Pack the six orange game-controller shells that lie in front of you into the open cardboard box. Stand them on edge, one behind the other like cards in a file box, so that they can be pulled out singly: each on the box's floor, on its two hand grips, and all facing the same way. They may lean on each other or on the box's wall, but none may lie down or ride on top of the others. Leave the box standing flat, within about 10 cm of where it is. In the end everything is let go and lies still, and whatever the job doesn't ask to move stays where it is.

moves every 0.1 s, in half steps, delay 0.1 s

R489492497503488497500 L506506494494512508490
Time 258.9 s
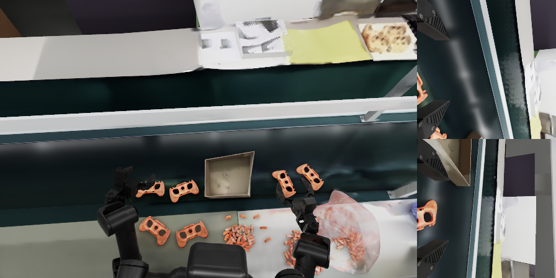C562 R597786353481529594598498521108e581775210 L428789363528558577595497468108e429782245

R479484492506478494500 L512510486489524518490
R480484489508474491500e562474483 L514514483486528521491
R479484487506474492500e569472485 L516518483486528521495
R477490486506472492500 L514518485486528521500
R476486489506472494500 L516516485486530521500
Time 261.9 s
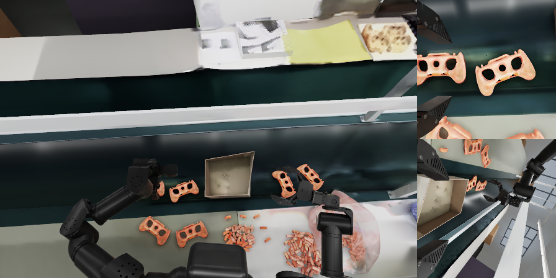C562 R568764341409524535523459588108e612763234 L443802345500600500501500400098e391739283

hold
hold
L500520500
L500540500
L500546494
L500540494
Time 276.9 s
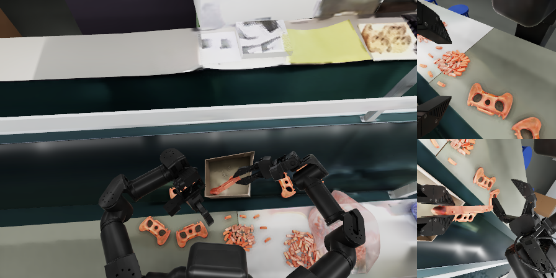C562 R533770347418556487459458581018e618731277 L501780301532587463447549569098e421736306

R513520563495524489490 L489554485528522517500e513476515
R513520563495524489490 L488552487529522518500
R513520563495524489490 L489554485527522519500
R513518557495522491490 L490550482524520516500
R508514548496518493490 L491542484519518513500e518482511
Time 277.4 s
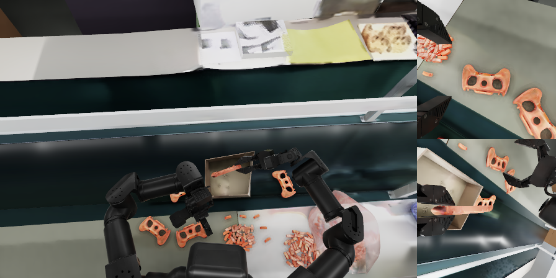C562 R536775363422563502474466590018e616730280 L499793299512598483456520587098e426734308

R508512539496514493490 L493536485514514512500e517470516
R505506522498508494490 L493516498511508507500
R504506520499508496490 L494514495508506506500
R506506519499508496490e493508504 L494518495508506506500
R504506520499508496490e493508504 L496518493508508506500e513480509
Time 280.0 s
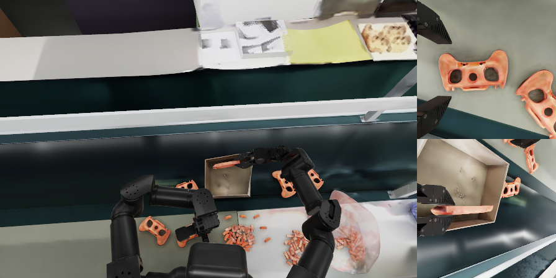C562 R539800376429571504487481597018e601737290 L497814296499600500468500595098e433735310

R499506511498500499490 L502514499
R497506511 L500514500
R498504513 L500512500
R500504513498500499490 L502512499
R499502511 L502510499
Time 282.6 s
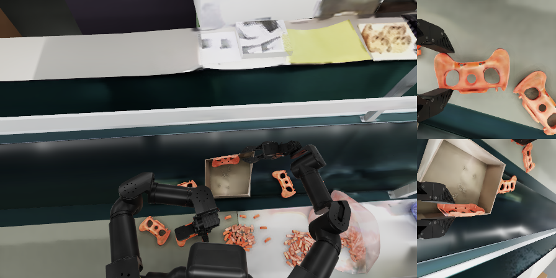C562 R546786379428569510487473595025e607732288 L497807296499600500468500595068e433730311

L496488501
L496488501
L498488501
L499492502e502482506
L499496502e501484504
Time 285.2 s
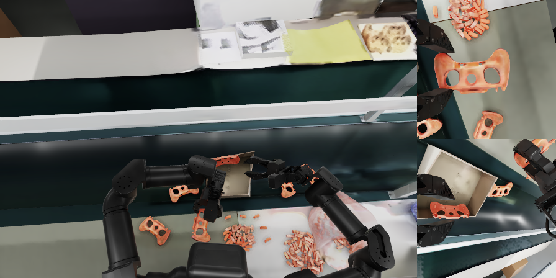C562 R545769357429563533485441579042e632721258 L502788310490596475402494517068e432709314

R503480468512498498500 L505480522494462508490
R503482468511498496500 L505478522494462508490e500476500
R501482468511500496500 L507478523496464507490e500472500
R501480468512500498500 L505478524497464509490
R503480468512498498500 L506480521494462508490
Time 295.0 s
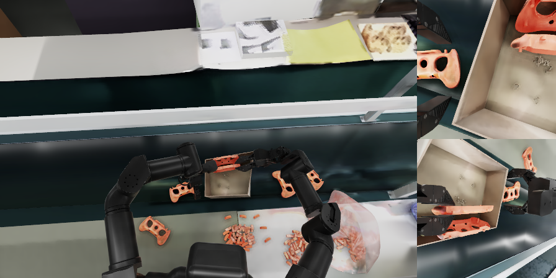C562 R539801373430571500487486598018e602739288 L485816347493600498532500405097e435707315

R497504509 L499514498
R496500507 L501508498
R499502502
hold
hold
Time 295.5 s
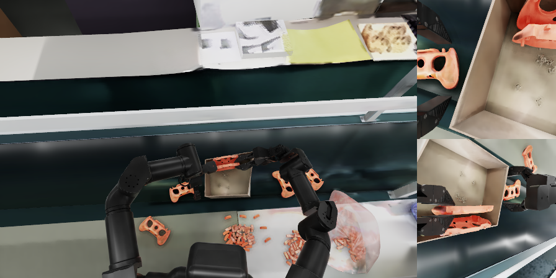C562 R539802374430572500487488598018e599739289 L485817347493600498532500405097e435708315

hold
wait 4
R500498500500500500514 L500502500500500500460
R502498499500500500508 L500502500500500500460
R510490499500500500506 L501502502500500500460
R519482500 L501500502500500500474
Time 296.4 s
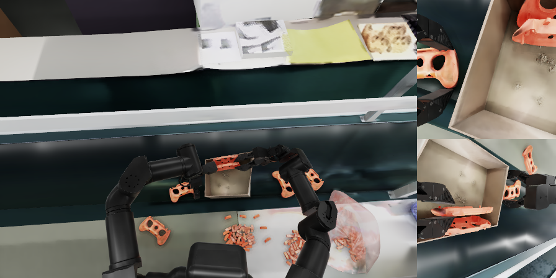C562 R539802374431572499486488598025e601738289 L485817347493600498532500405068e435708315

R528458502502500501500 L498496501500500500483
R532440503505498503500 L498494501500500500483
R529430506511500503500 L498482501500500500483
R518434505514500504500 L500474500
R511456501509500503500 L501478502
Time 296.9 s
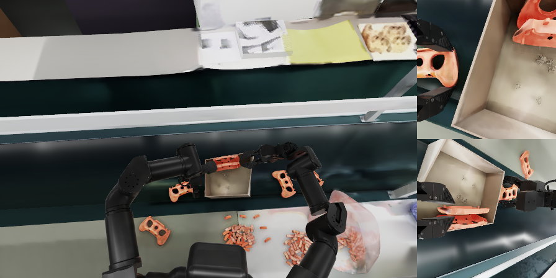C562 R545789374429571502485482597025e606735287 L484815347493600498532500405068e435706315

R505480503 L501472502
R502494501 L500466500
L503466503
L502472499
L500478500e501472498
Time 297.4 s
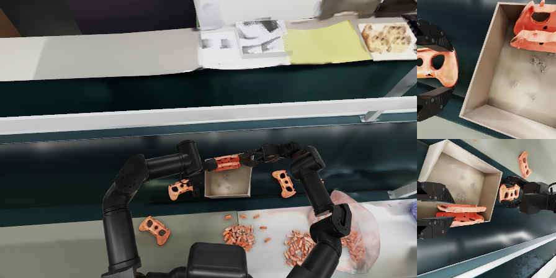C562 R546787374429570504485480597025e608734285 L485808347493600497532500405068e435702315

L501482502e503474497
L497484503
L498486501
L498486501
L498486501
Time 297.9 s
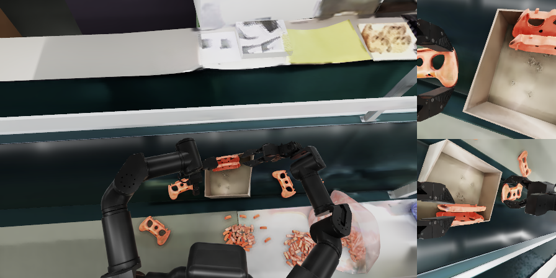C562 R546786374429570504486480597025e609734285 L485805347493600498532500405068e435698314

L500490500
L502494499
Le504488499
Le504488499
L496498501
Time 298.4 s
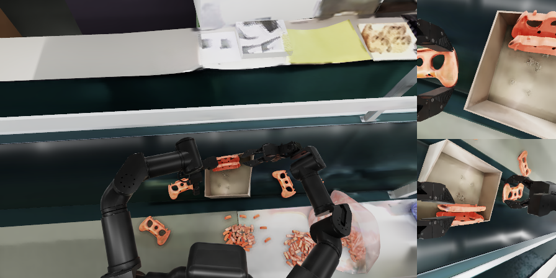C562 R546786374429570504486480597025e609734285 L485803347493600498532500405068e435697314

hold
hold
hold
hold
hold
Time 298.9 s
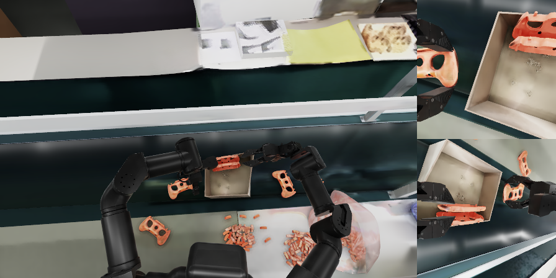C562 R546786374429570504486480597025e609734285 L485803347493600498532500405068e434696314

hold
hold
R493492485501494504518 L505488488504514493490
R489482472505488509518 L511476476505528484490
R488480468505486511514 L513468467505534482490
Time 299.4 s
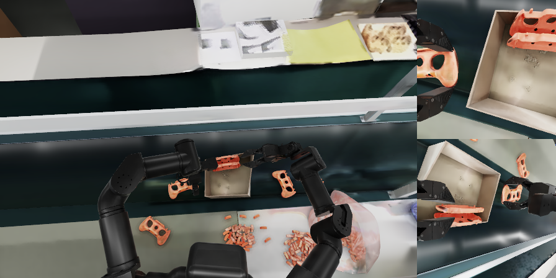C562 R545784371426568502482478596038e609735285 L486801345499600500523501403068e430694312

R490484467503486510506 L512470465505534482490
R488482468503486510500 L510470464505532482490
R489480470503486510500 L508470464505532482490
R488482468504486511500 L510470465507534481490
R486482469504486511500 L510472465507532481490e439502471
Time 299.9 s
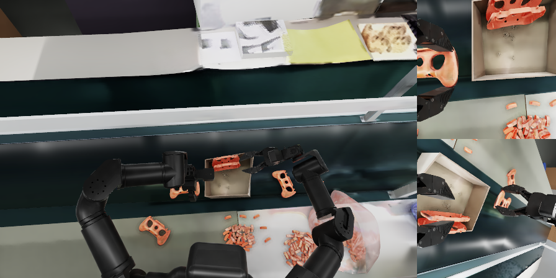C562 R542779363420560494472472592043e611736282 L489793337517599504492505400068e414690306

R488484468503488510500 L510472465505532482490e443508469
R489482470505488509500 L514470464505532482490
R490482467505486509500 L512470465505532482490
R488482468504486511500 L510472465505532482490
R486480469504486511500 L509472468505532482490
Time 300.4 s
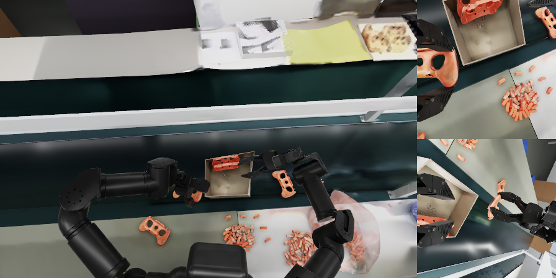C562 R539773355416553486464466587043e611738281 L492786329534594501464514408068e401691298

R486482469503486510500 L509472468505532482490
R486480469503486510500 L510472470507532481490
R484480467504486511500 L509472468507532481490e465528473
R484482467504486511500 L509470468505532482490e470530476
R484482467504484511500 L513470467504532480490
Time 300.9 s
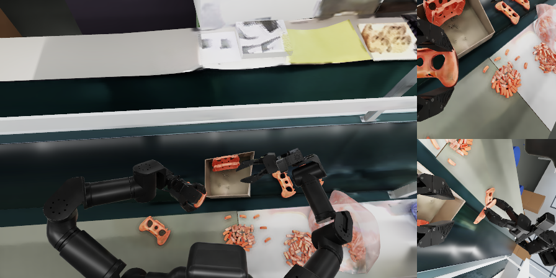C562 R536768346414546477457460581043e611739280 L495778320548587493441527424068e392695291

R484480467505484511500e499492504 L512470471505530482490
R484480469505486511500e503490503 L511472474505530482490
R491484469502486508500 L511470474507532481490
R488482468503486510500 L509472474507532481490
R484482467505486509500 L509472474507532481490
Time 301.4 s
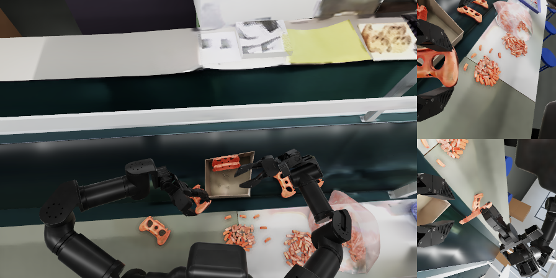C562 R534763338414538467451452573043e610739281 L499770311559578481427542446068e390699289

R483482465503484510500 L509472474505530482490
R484478467504484511500 L511472474505530482490
R484480467504486511500e500490506 L511472474507532481490e511520515
R486480467504486511500e504486507 L511472474507532481490e513522517
R488486466504486507500 L513470473505532482490
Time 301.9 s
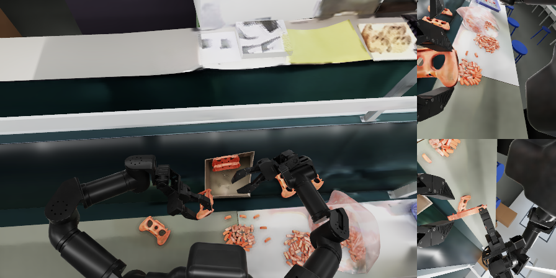C562 R530757330415531457448444565043e609740281 L501762303564569466423557471068e392702292

R482488468504488507500 L513470473505532482490
R478492469502488508500 L511472474507532481490
R470502471501492504500 L511472474507530481490
R465508473e504492501 L513472473507530481490
R465514473e507490502 L508484485503518489490
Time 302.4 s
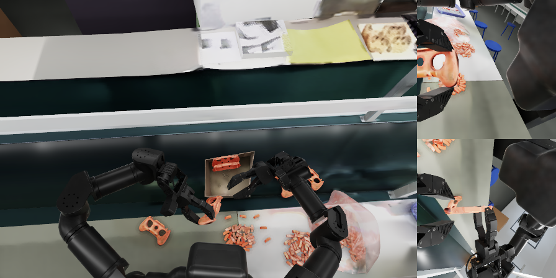C562 R524755323416527452447440560043e609740281 L504755295562561451429571498068e398704298

R468516478 L504494499
R471512480
R478508484
R483510486
R484510490
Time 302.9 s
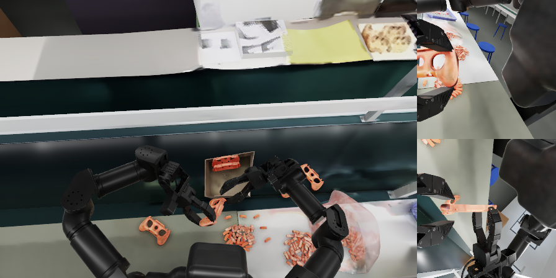C562 R518758319417528452446440559043e610739281 L504754295562560449430572499068e400704299

R486508490
R486506490e502492506
R486508490e500490506
R489506493
R489506493
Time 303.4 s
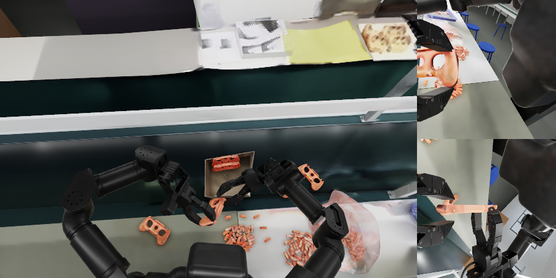C562 R515759317417528452446440559043e610738281 L504754295562560449430572499068e400704299

R494504495
R497502497
R498502499
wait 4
R498502499500500500460
R499502498500500500460
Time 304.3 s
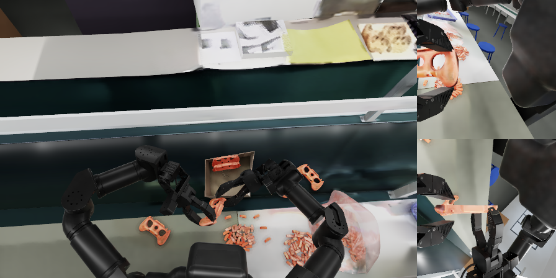C562 R514759317417528452446440559034e610738281 L504754295562560449430572499068e400704299

R499500498500500500466
R499498498500500500482
R499498498500500500482
R500500500500500500482
hold
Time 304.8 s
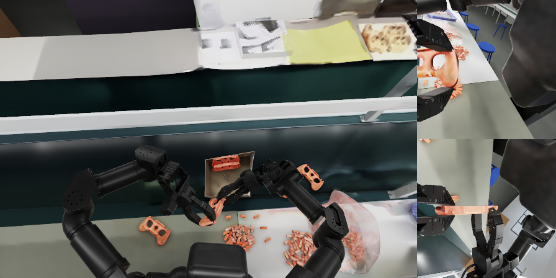C562 R514760316417528452445441559018e610738281 L504754295562560449430572499068e400704299

L501500502500500500530
L499500502500500500530
R513514496499502498490 L477486515501498502526
R529528493499506496490 L458474525501496504512
R536532514496514487490 L448502520502484512500
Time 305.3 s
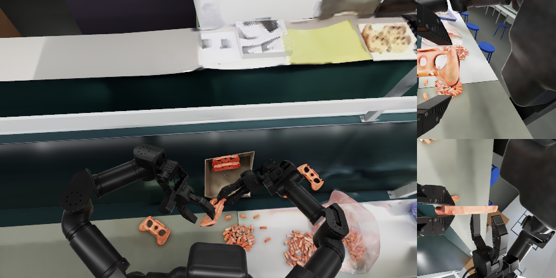C562 R516762316416529453446441560018e612737280 L500751297562560450430571498097e397704297

R531526534494520481490 L449536503500476521500
R527516546494522481490 L448550489497476524500
R525514549495520478490 L452550485497476524500
R525514549495520478490 L452552485499474525500
R526512551496522480490 L454550485499474523500
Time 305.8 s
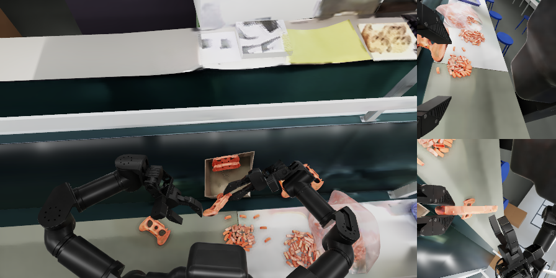C562 R522767327415542467449454573018e617733277 L488763297559573464419555479098e385704284

R525514549496522480490 L454548485497476524500e461526441
R525514549496520480490 L454550485497476524500e466528443
R525512549495520478490 L455548484498474521500
R525512549495522478490 L455548482499474523500
R525510549496522480490 L455550482497476524500
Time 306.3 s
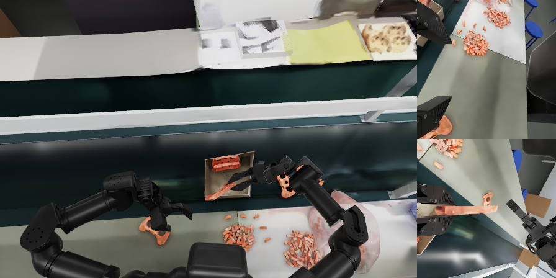C562 R528771340419556481457467584018e620727277 L475776295548584477417536458098e377709270

R525514549496522480490 L455550484496476522500
R525514549496520480490 L454550485497474524500
R525512549494520481490e496494507 L455550482497474524500
R523510549494522481490e495496510 L456550480496476522500
R519508549496520480490 L454550480496474522500
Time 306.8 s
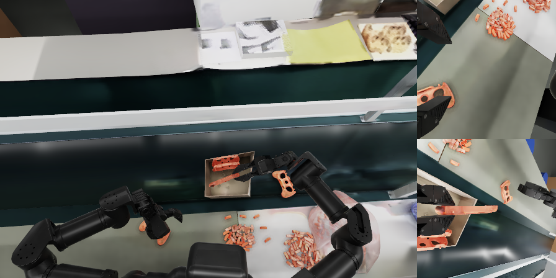C562 R534775352428569492470479593018e620724278 L463789293534593486424518438098e373713259

R511504528498510488490 L474530485498486513500
R508500527500510492490 L481526485497488511500
R516510531496514489490 L472532490498484515500
R516506531498514488490 L473532485496486514500
R508502519500508492490 L486518488496492507500
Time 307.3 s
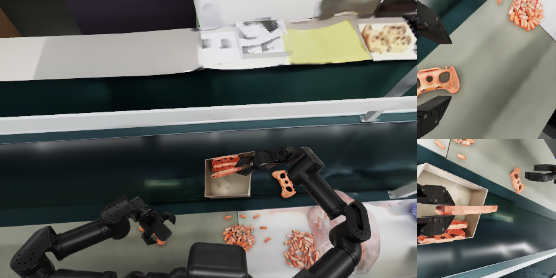C562 R538777360435576499479483596018e619722281 L456797291523597489432508427098e372715255

R507502515498506494490 L487514491498494507500
R507504515498506494490 L485516492499492509500
R511504515498506492490 L486516490498492507500
R508504514498506494490 L489514491497494505500
R506502513499504496490 L489512493497496505500
